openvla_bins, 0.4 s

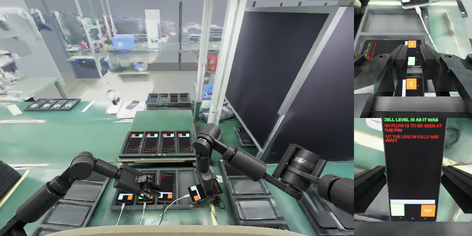R 137 351 689, 16 75 64, 28 58 -76, 73. L -91 337 656, 70 56 45, 3 61 -79, 17. Base. Camera 753, 0 -80 -61

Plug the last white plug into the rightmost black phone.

115 128 134 122 89 105 204 128 128 128 128 128 128 65 128 128 128
